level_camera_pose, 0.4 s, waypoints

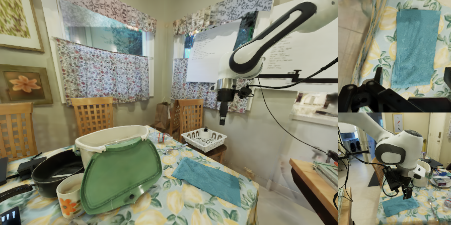R 272 202 546, -5 97 -25, -43 -24 -87, 84. Camera 436, 1 27 96, 100 -4 0
R568551386495597475457476413084

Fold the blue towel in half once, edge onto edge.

R567550387494597475458475413084
